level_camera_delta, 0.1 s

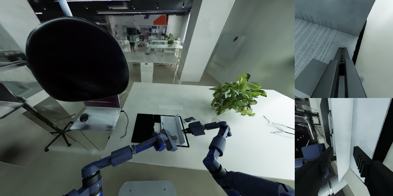R 328 696 379, -84 54 8, 54 84 -5, 33. L 229 728 308, 65 74 18, 27 0 -96, 0. Base. Camera 754, 0 63 78, 100 0 0

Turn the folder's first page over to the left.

R502495498500500500499 L500500500500500500501 B500500500
